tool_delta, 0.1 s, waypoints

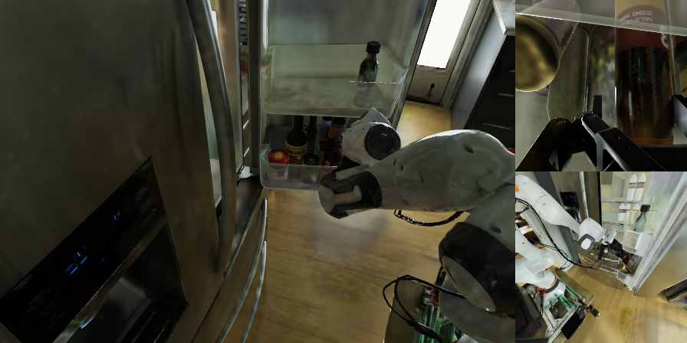R 226 645 815, -3 62 78, -100 3 -7, 65. Camera 1066, 0 68 74, 100 0 0

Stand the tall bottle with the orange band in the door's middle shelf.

R493507503498500502494
